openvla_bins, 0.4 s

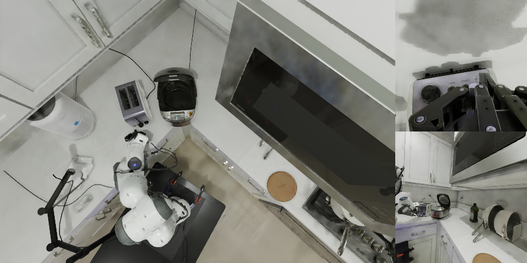R -398 1 1261, -25 -46 85, -97 19 -17, 0. Camera 1289, 0 -23 -97

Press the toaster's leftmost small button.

125 122 131 128 128 128 1
